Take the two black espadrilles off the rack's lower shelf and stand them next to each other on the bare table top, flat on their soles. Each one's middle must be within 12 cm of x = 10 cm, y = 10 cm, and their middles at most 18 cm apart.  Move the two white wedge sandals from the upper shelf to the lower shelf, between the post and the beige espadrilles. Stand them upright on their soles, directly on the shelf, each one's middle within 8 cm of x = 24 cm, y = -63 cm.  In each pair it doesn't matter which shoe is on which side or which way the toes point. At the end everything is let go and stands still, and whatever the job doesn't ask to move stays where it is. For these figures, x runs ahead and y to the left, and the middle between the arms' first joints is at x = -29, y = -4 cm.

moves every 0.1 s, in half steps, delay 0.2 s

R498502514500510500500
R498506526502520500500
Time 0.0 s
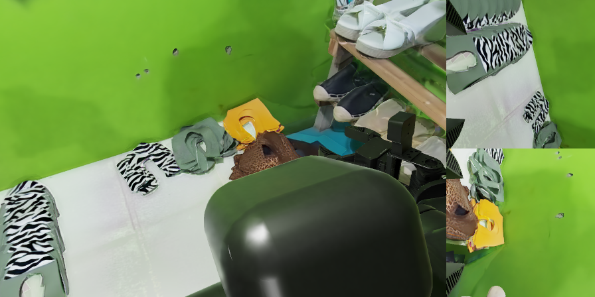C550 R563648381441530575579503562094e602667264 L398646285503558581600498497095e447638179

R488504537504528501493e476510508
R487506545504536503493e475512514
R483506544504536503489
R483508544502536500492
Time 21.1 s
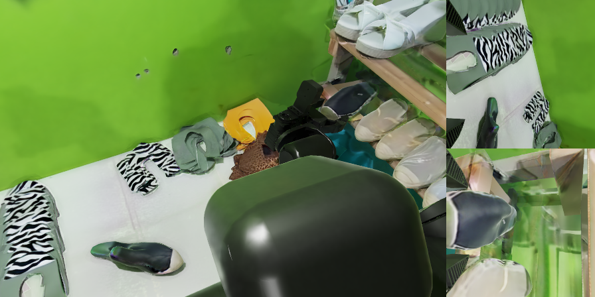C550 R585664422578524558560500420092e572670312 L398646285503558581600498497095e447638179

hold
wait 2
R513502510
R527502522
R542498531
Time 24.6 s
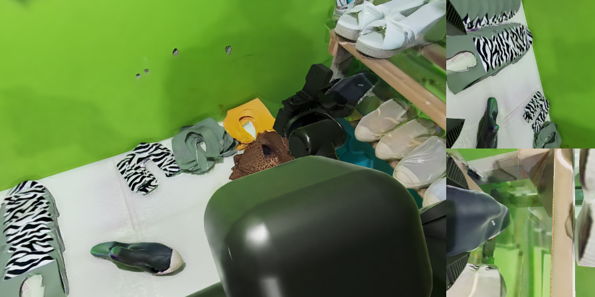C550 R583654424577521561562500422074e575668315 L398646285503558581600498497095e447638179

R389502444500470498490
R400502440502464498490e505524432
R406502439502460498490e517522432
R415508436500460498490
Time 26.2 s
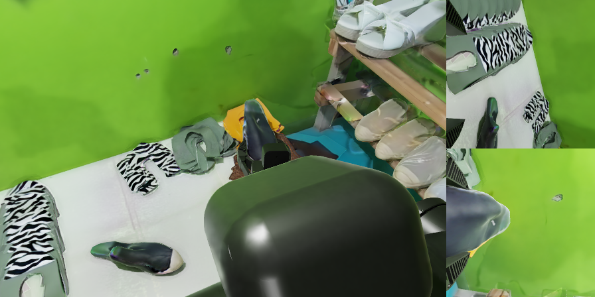C550 R520659385484518597599500516074e603669290 L398646285503558581600498497095e447638179

R441522464498460500490
R440524466498462498490
R442524469498462498490
R442526471498460500490
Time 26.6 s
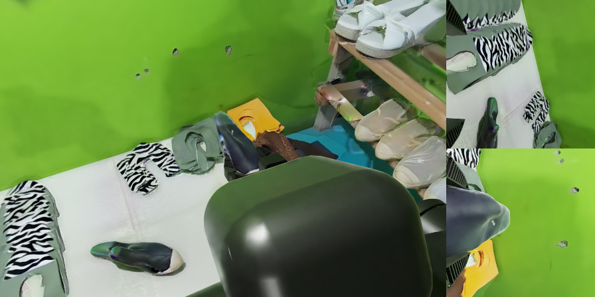C550 R510661379460518590592500540074e611666292 L398646285503558581600498497095e447638179

R443526473498462500490e518486515
R445528475498462498490e510490516
R445528475500462498490
R445528477500462500490
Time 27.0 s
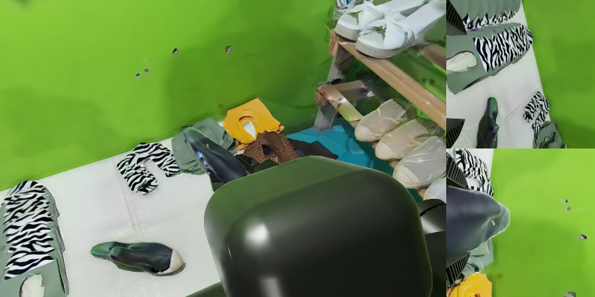C550 R497666372436519574576500565074e615663296 L398646285503558581600498497095e447638179

R443530475498462500490
R445528475498462498490
R445526475500462498490
R443530477500462500490
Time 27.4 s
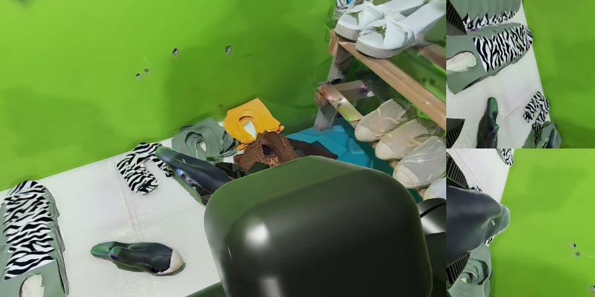C550 R484671366416520551552500585074e614661303 L398646285503558581600498497095e447638179

R441536475498462498490
R440556472498464498490
R436568470500466498490e445522516
R446586471496474497490e445526502
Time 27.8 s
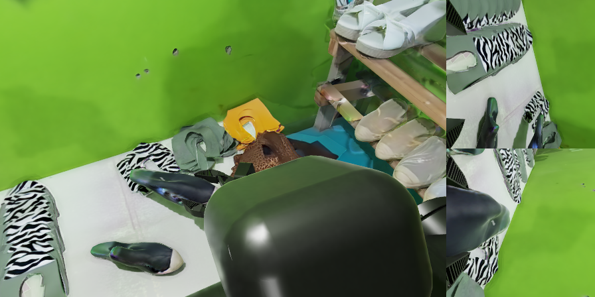C550 R474677361406520529530499596074e610662309 L398646285503558581600498497095e447638179

R453582475496482497490
R468566483498488498490
R476546486498492500490
R489522494498496500520
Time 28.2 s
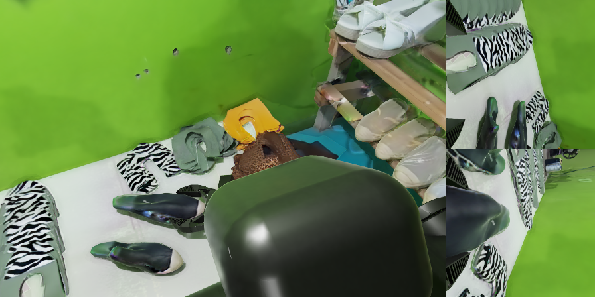C550 R464694356403522514515499599074e601666311 L398646285503558581600498497095e447638179

R495508493498498500520
R498500498500500500518
R499502496498500500509
R499504496
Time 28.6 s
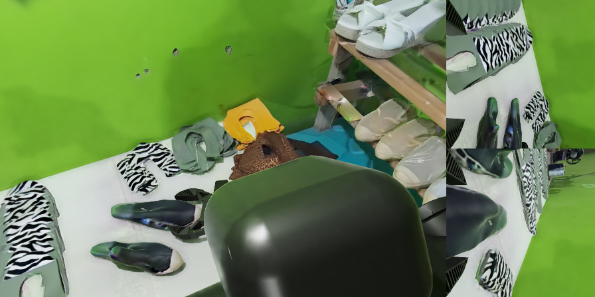C550 R463695356403522514514499599092e599666311 L398646285503558581600498497095e447638179

R499504496
R500504498
R500504498
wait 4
R519480497
R537456494
R561426501502506502500
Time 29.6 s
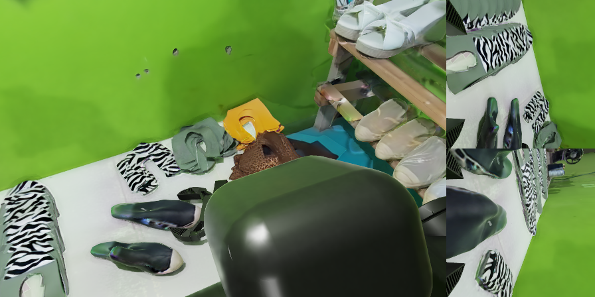C550 R464695355403523513513501599094e602665310 L398646285503558581600498497095e447638179

R572412505497514504500
R565424514493524505500
R551436522491532507500
R545448523487536508500e524502449
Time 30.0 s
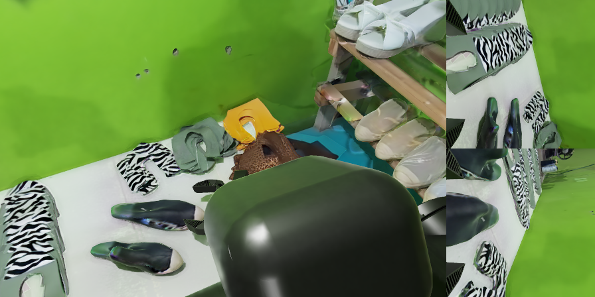C550 R477680357405521522523504597094e612661307 L398646285503558581600498497095e447638179

R545450525487536508500e515506446
R545450525488536510500
R544450527490536513500
R545452525490536513500
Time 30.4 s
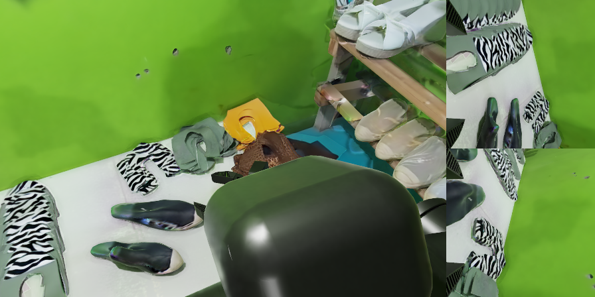C550 R486671362412519544547515587094e617661299 L398646285503558581600498497095e447638179

R544452527490536513500
R544450527490536513500
R545452525490536515500
R545450525491536517500
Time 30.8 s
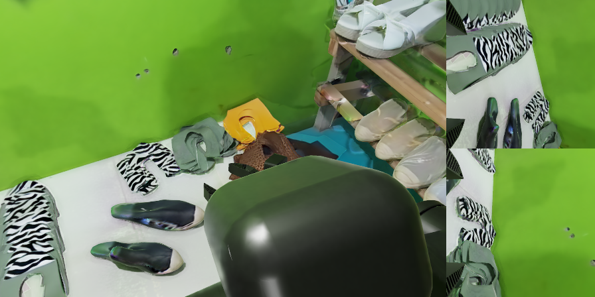C550 R496661368427517567568528568094e615663288 L398646285503558581600498497095e447638179

R545452525491536517500
R545452523491534519494e461520449
R545452523493532521494e457520453
R547454523492534523490
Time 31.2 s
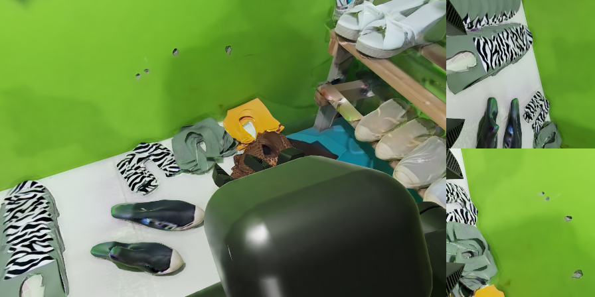C550 R505652373444514582578541547092e609667280 L398646285503558581600498497095e447638179

R547454523492532523492
R546456519494530525489
R546456519494532525492e472510498
R544458519494532525489e476510512
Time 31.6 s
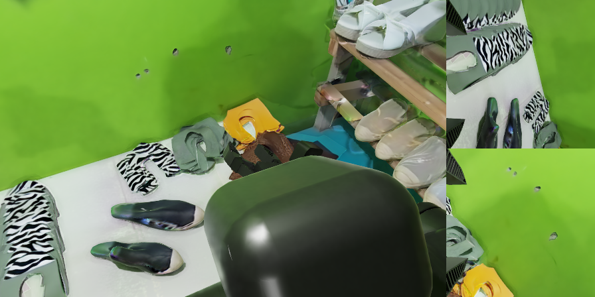C550 R513645377460511591579554529082e601670274 L398646285503558581600498497095e447638179

R540454518498528526492
R542458519500530526489
R543458521500530526492e460512520
R543458521500530526490e468512536
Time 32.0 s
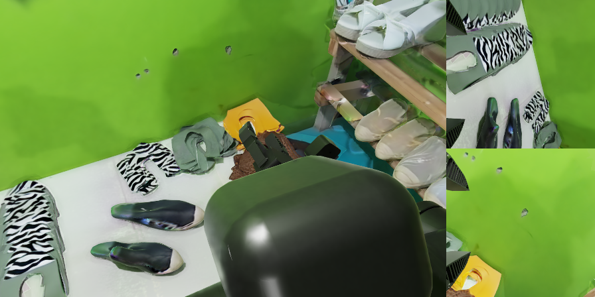C550 R524636382482508598570571507069e593673275 L398646285503558581600498497095e447638179

R543456523504530525493
R545460523504528527492
R549466526504528527494e460508538
R556466531506532527494e467506554
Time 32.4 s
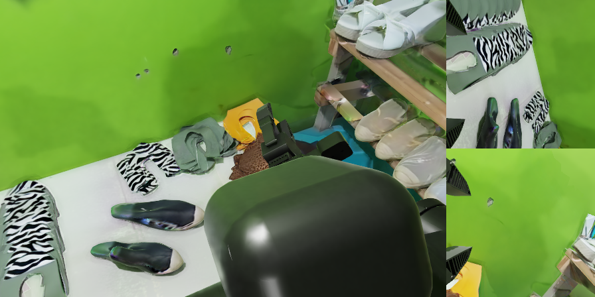C550 R534628386502505600556583495060e583674280 L398646285503558581600498497095e447638179

R551466534508530526500
R553470537508528526500
R563474540508530526500e463498553
R565476540510530526500e471494566
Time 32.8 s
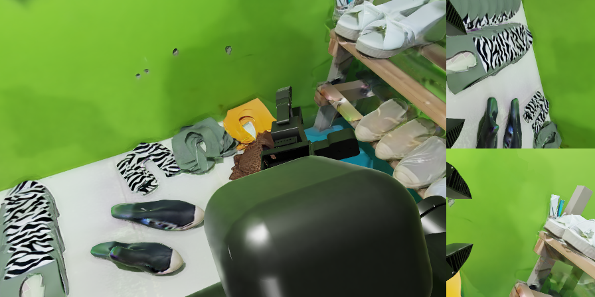C550 R543623392520502598540591490055e576675287 L398646285503558581600498497095e447638179

R562472542512530524500
R564476542512530524500
R566478545512532524500e480482578
R573480550513534522500e485476587
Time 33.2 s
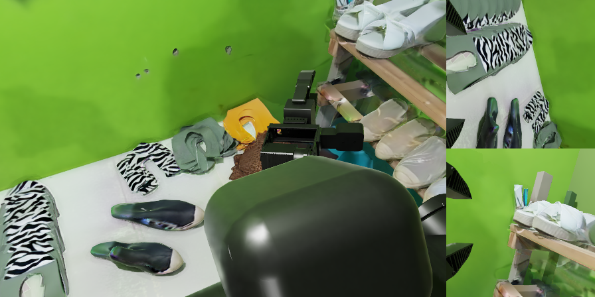C550 R556618400539501592520597491055e569673298 L398646285503558581600498497095e447638179

R576478556513534518500
R582486561512534514500
R581490563510534512500e487462581
R561494548507526509500e505466570
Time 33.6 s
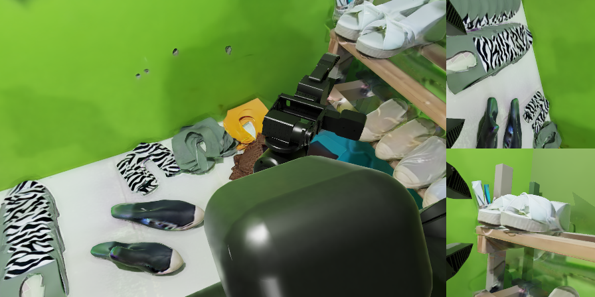C550 R573616412562500579504600497055e564668314 L398646285503558581600498497095e447638179

R543490533505516505500
R520496513504508503500
R510496504
Re509498507
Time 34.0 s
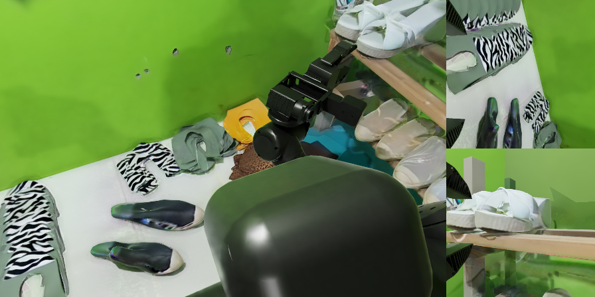C550 R580615418569500572500600500055e564664322 L398646285503558581600498497095e447638179

R502496500e509498505
R502496500
hold
hold
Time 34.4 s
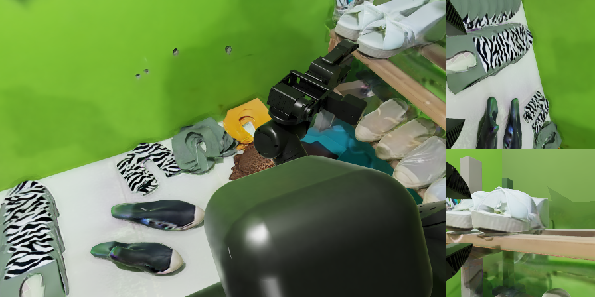C550 R580615418570500572500600500055e564663323 L398646285503558581600498497095e447638179

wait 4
R510500512
R520500525
R525498532e535482534
R527496535e539480536
R523494536
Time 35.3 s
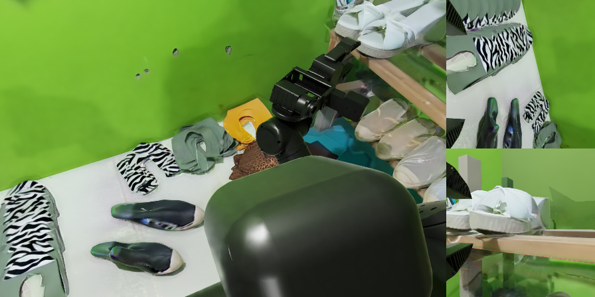C550 R583615422570500572499600500055e567662326 L398646285503558581600498497095e447638179

R521496534
R520498529
R519498523
R510500514500502500460e514488514
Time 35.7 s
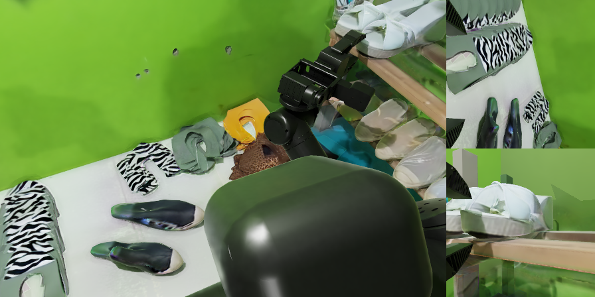C550 R588614429570500572500600500055e572658331 L398646285503558581600498497095e447638179

R505500505500502500460e513492510
R500498502500500498460
R500496498500500498468
R498498498500500498468
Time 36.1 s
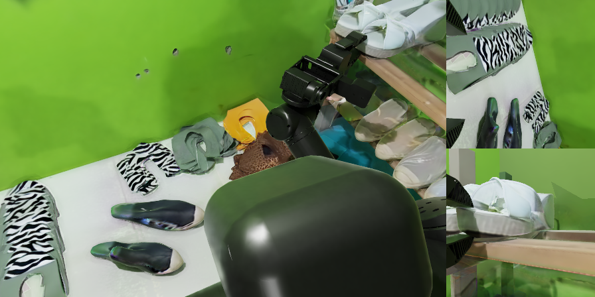C550 R589615430570501571500600500034e573657333 L398646285503558581600498497095e447638179

R500498498500500498468
R498480498
R495462493
R495452493
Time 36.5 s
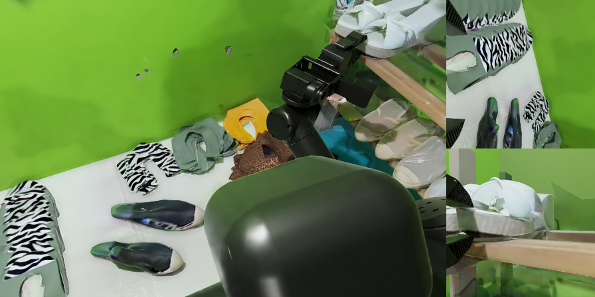C550 R588613430570501571500600498034e573657333 L398646285503558581600498497095e447638179

R499456494
R501474496
R501486496
R500492498
